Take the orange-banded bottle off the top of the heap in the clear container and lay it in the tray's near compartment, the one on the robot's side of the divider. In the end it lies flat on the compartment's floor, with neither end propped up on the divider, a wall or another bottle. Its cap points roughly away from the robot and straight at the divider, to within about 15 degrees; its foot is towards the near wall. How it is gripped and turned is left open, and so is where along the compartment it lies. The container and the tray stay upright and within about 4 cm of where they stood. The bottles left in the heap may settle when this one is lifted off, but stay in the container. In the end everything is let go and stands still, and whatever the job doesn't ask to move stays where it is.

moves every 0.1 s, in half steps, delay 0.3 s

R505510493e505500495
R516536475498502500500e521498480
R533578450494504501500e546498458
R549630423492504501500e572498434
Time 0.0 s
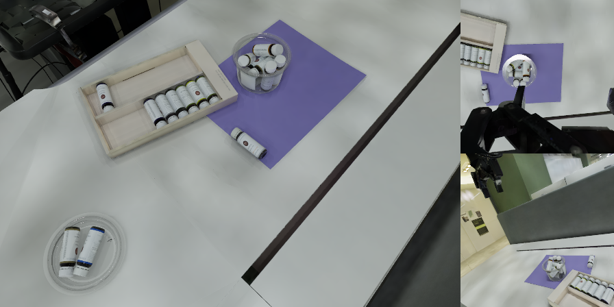C563 R508525399507600506573491568082e415448476

R554682406490506504500e597504412
R553722398488506504500e616514392
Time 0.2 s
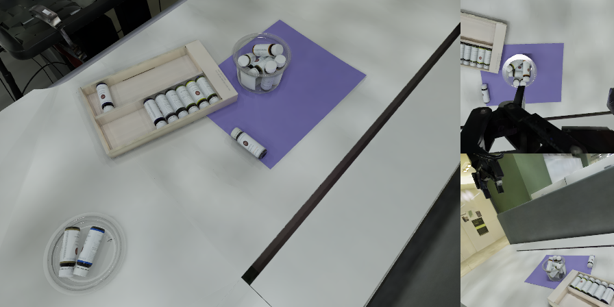C563 R509527398508600506573491568082e416448475

R545746402486504504500e627528382
R533756414486504504500e629542380
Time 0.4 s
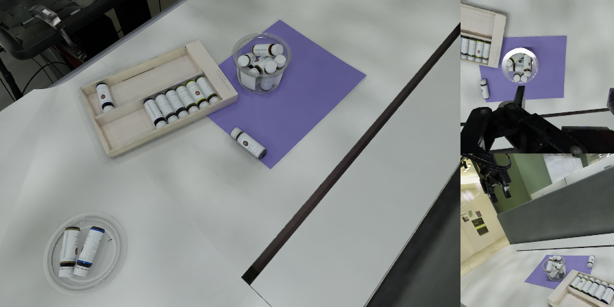C563 R513535393508600504573491567082e420448471

R520750432486502504500e621554385
R506732450488500502500e609562395
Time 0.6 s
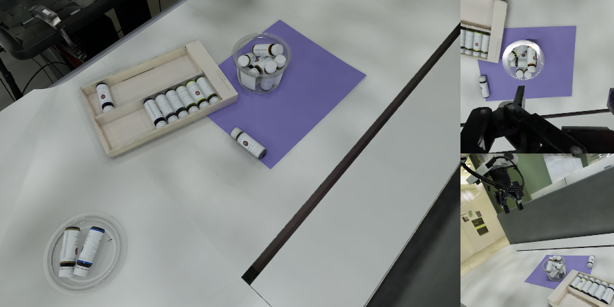C563 R518551386508600501574493567082e429449464

R497700468490500500500e591562411
R493658481492500499500e570554430
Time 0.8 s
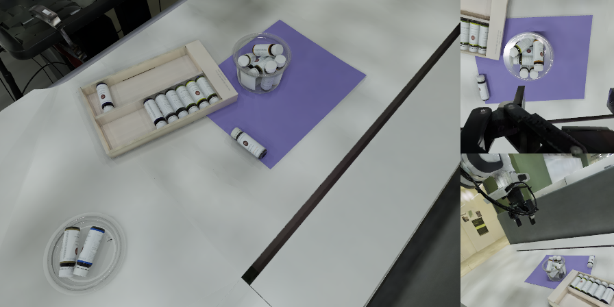C563 R520570380507600498575496566082e438452455

R490604487492500499500e543538453
R492552491494500499500e521520476
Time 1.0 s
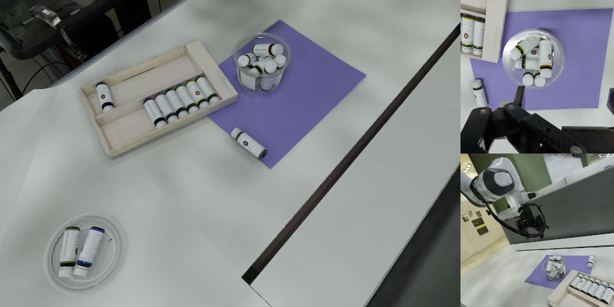C563 R521588377506600496575498566082e447456447

R495514493
R495494495
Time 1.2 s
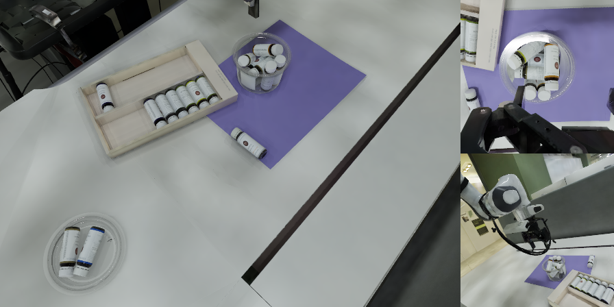C563 R521601376506600494575499567082e452461441

R495490495
R495490497
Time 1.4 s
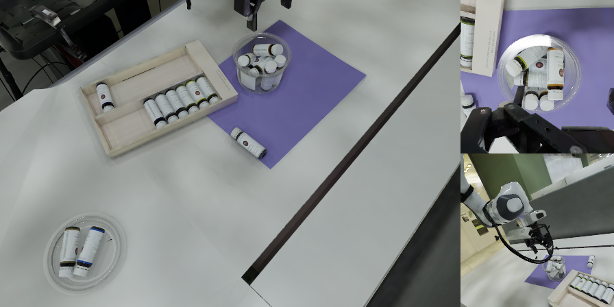C563 R521606376506600493574500567082e455463439

R495490497
R493490497
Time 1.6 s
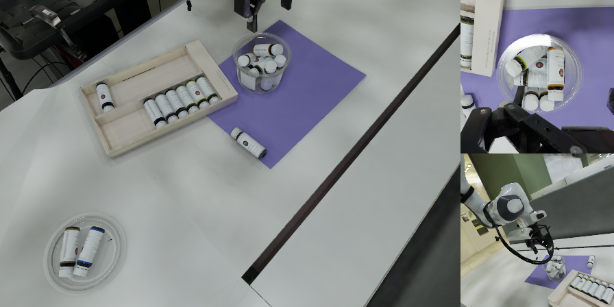C563 R521606376506600493574500567082e455463439

R494492499
R492494503
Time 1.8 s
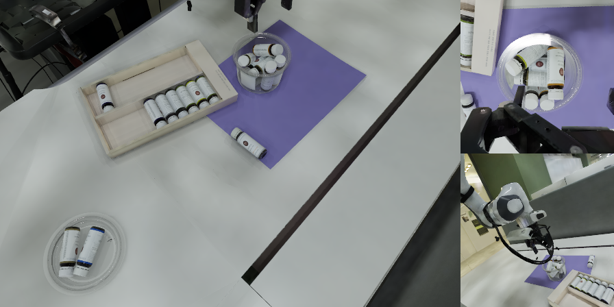C563 R521606375507600493574500567082e455463439

R495498505
R495500507
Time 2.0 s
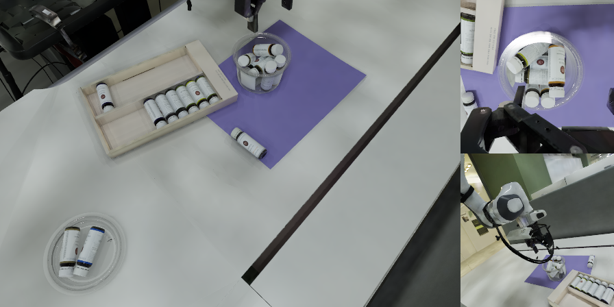C563 R521606375507599492575500567082e455463439

R497502507
hold
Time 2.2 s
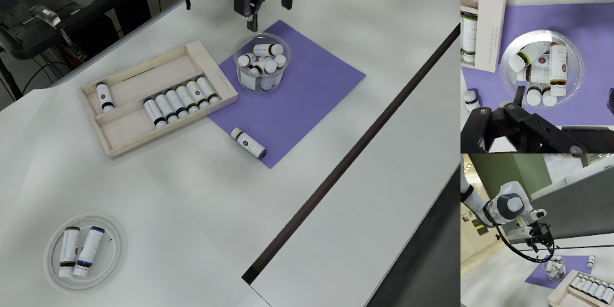C563 R521605374507599492575500567082e454463439

hold
hold
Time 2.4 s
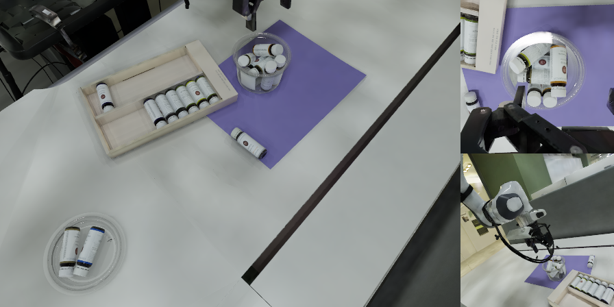C563 R520605375507599492575501567082e454462439

hold
hold
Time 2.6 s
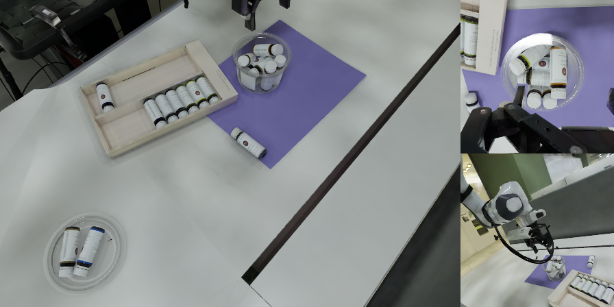C563 R520605375507599492575501567082e454462439

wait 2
R503510495500500500460
R503522493500500500460
R507538491500500500460
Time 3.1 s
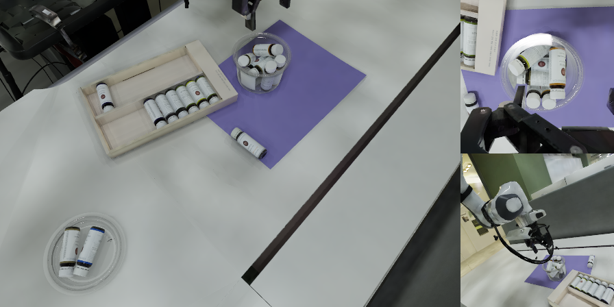C563 R520605375507599492575500567082e454462439

R506552489500500500465
R508566489502500502474
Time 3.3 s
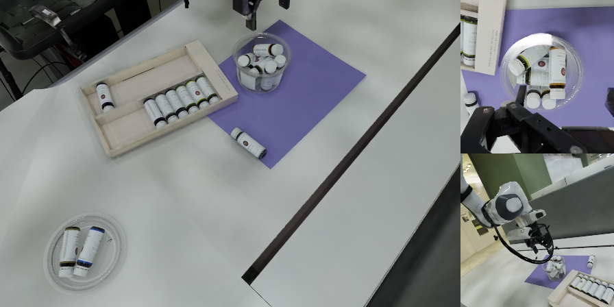C563 R520605375507599492575500567074e454462439

R510568486502500502483
R514560486502500500492
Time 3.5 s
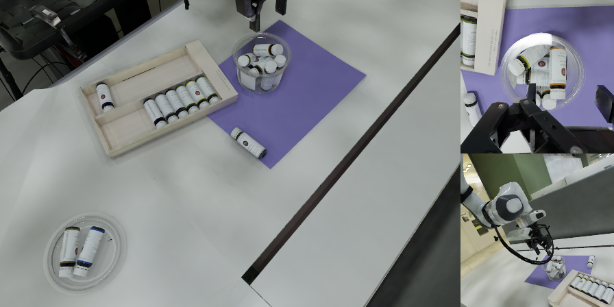C563 R520606375507599492575500567056e455463439

R516552483
R518546483
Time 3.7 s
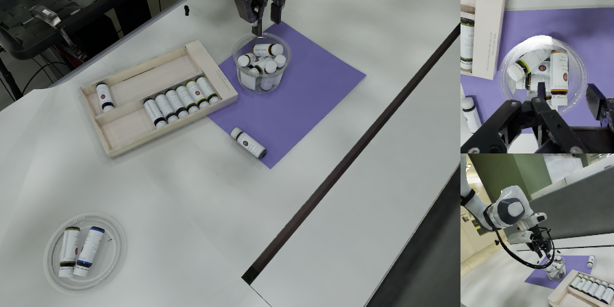C563 R519610376507599492575500567038e456464437

R516540483
R516536483
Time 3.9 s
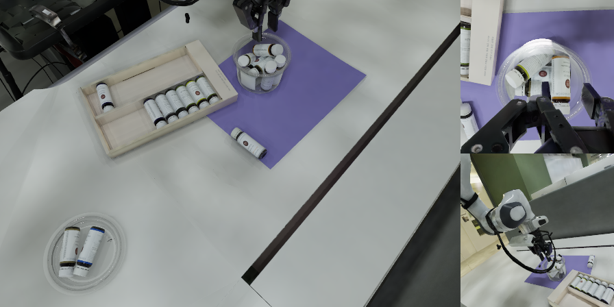C563 R519614376507599492575500566034e458466436

R514530486
R514530486
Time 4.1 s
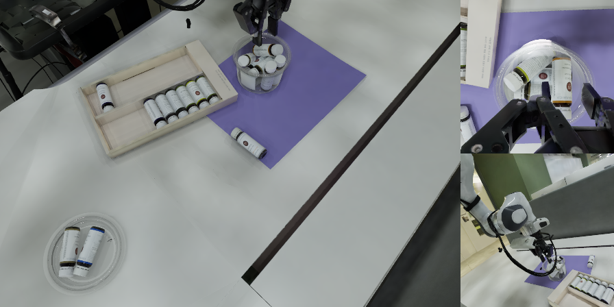C563 R520616375507599492575500566034e459468434

R514530486
R514532486
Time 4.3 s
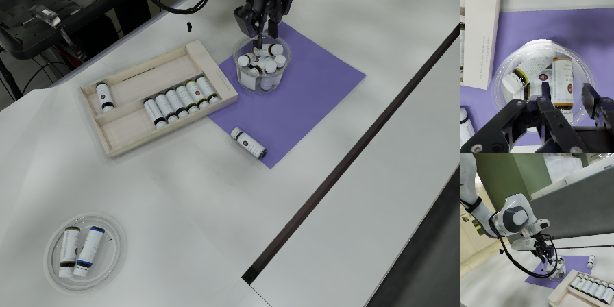C563 R520617375507599492575500566034e460469433

R512530486
R512526486
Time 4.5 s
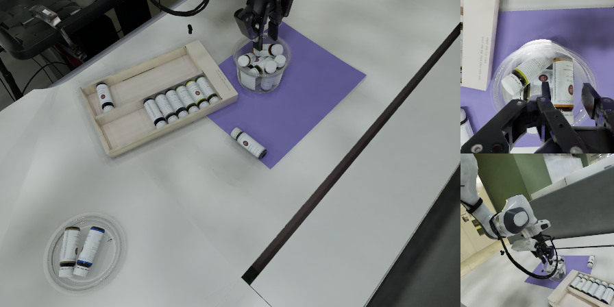C563 R520618375507599492575500566034e460469433

R512522488
R512518488
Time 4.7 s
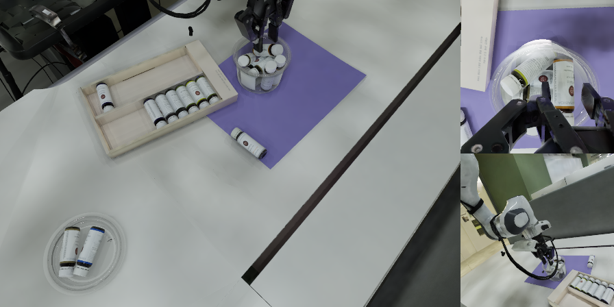C563 R520619375507599492575500566034e461470432

R510516488
R510514488
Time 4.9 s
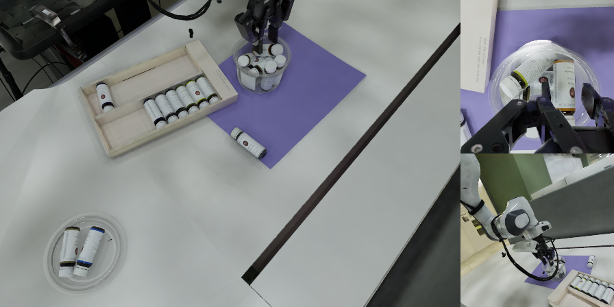C563 R520620375507599492575500566034e461470432

R508514489
R507512493
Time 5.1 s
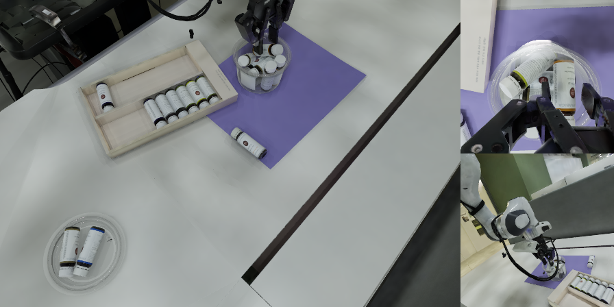C563 R521621375507599492575500566034e461471432

R503508495
hold
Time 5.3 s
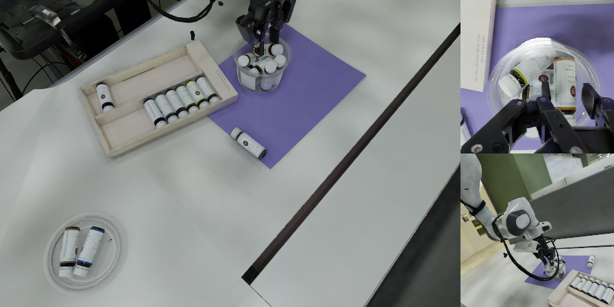C563 R521621374507599492575500566034e462471431

hold
R498496502
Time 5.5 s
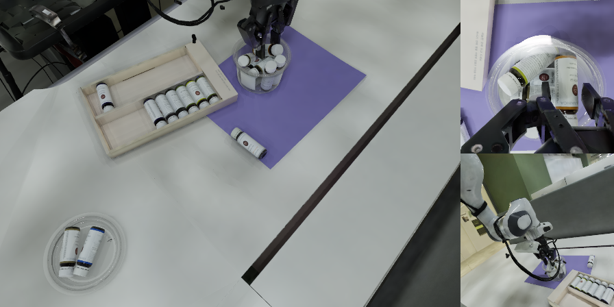C563 R522622373507599492575500566034e462472431

R499494504
R497496505
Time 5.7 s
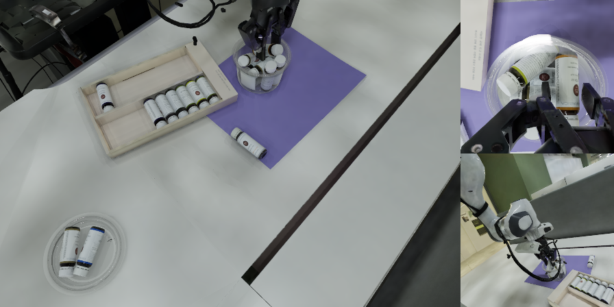C563 R522623373507599492575500566034e463473430

R497496505
R496496503
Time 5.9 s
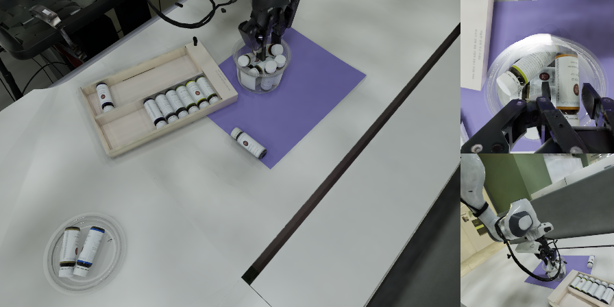C563 R522623373507599492575500566034e463473430

R496496503
R496496503
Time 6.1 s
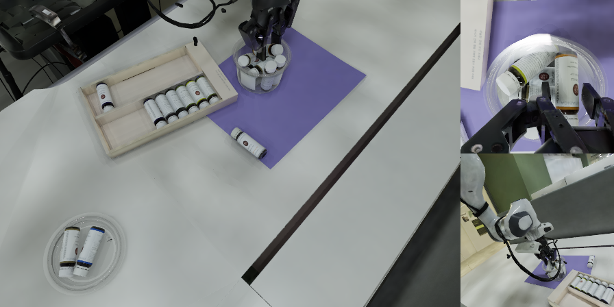C563 R522623373507599492575500567034e463473430

R496496503
R496496503500500502465
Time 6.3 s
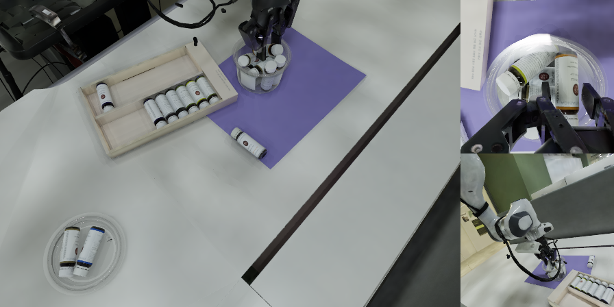C563 R522623373507599492575500567034e463473430

R496496503500500502465
R496496503500500502469
R497496505500500502476
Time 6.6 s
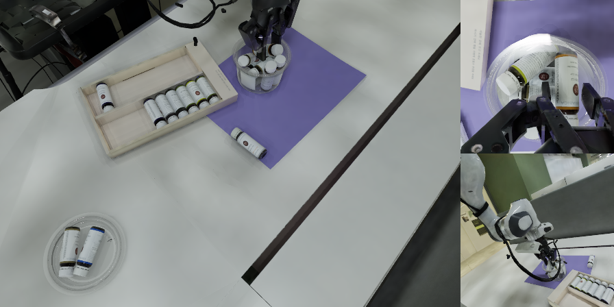C563 R522623373507599492575500567032e463473430

R497496505500500502477
R497498505500500502477
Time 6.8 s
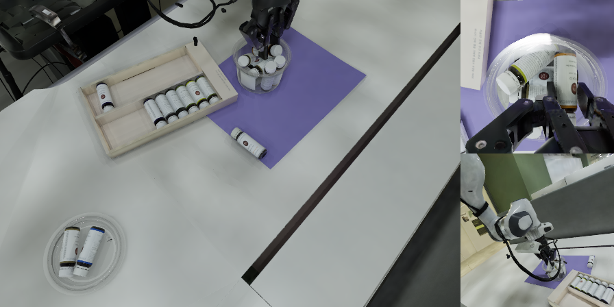C563 R522623373507599492575500567023e463473430

R497498505
R496498503
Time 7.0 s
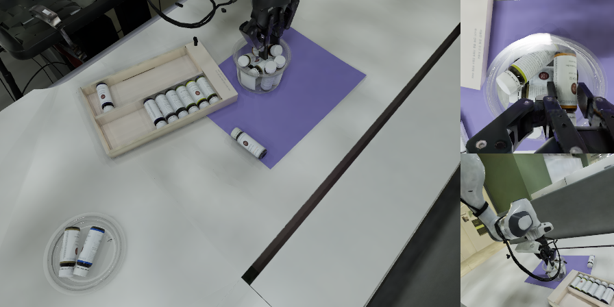C563 R522623373507599492575500567023e463473430

R496500503
hold
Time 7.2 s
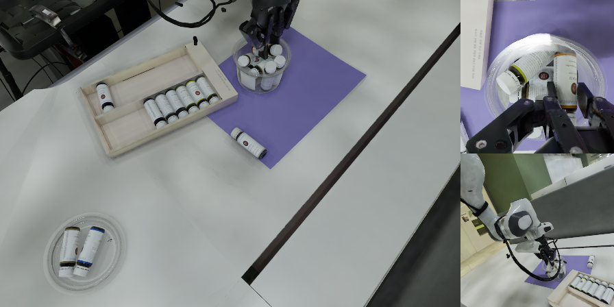C563 R522623373507599492575500567023e463473430

R498482502
R498462502
R498428500502502502490
R496400501505502503490
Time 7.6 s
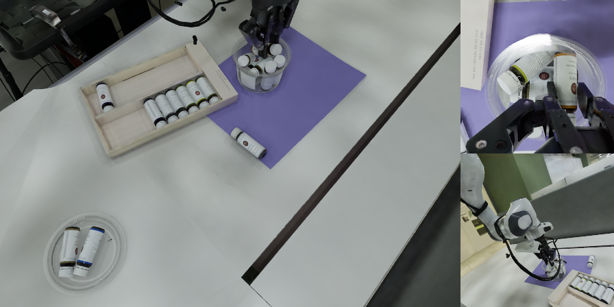C563 R522622373507599493575500567023e463472431

R463392498514508510490
R430392495523512517490
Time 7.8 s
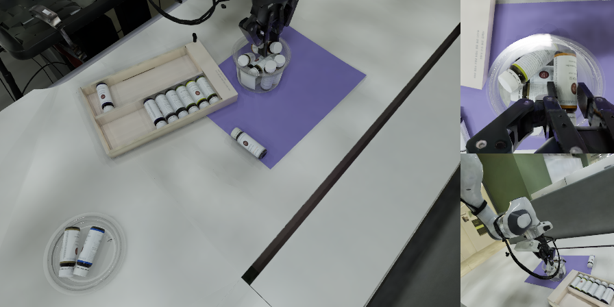C563 R522620373506600493574500567023e462471432

R407432491527514518490
R400472486527514516490
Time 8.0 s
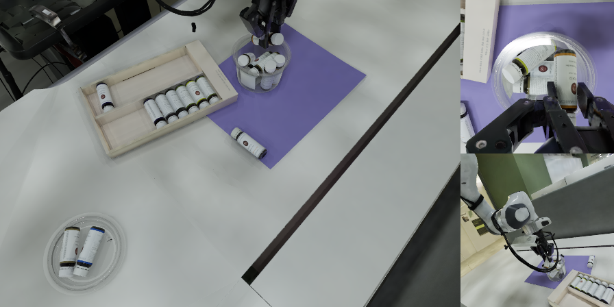C563 R521614374504600495575500567023e459468434

R404506481525512514490
R434522482518508509490
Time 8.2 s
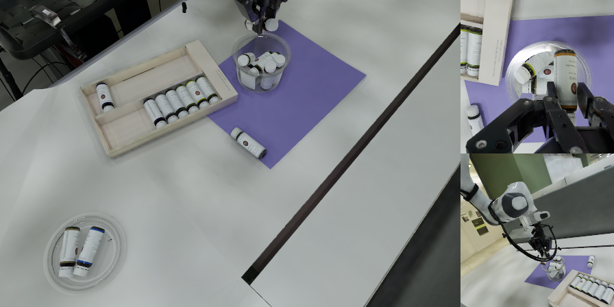C563 R516606375499600501577500564023e455464437

R441530483517508507490
R441532483518508509490
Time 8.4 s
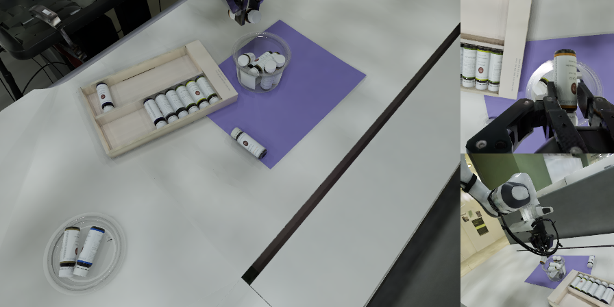C563 R507602375494600508579500562023e451461438

R428536481520510511490
R446532476517508507490
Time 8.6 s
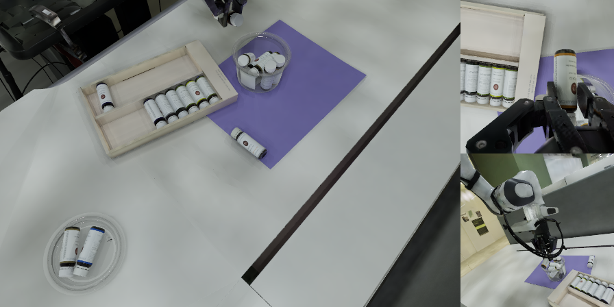C563 R500603374490599513580500560023e450461437

R443534471517508507490
R440536469520508509490
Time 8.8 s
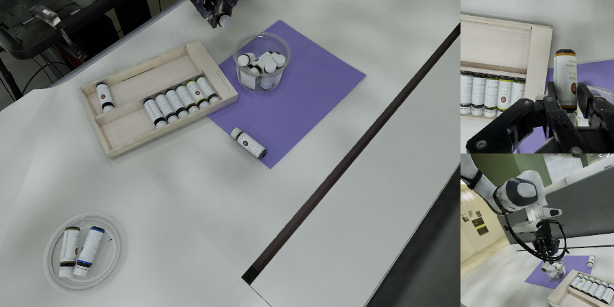C563 R495604375487598517581500558023e449462436

R432540468522510511490
R450538467515508508490
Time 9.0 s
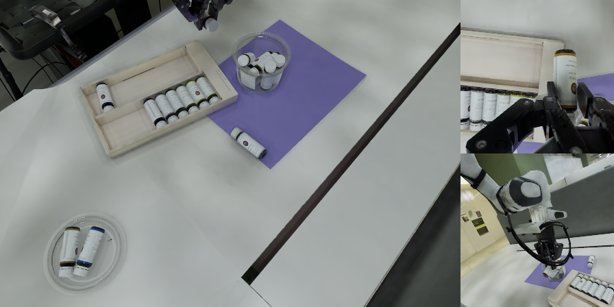C563 R488606376485596522583500556023e449462434

R454550465515508508490
R462558466515508508490
